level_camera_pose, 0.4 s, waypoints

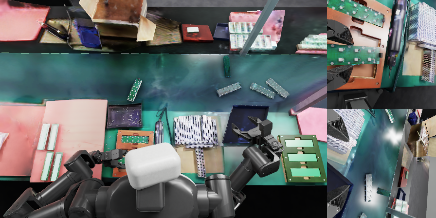R 396 1100 349, -33 56 76, 92 1 39, 92. L -205 1255 158, 60 80 5, 11 -2 -99, 44. Camera 1337, -1 94 35, 100 1 0
R599775337467556576592501539092 L449814289560580505511498401044

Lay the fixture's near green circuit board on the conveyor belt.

L444808319555579527543500410027
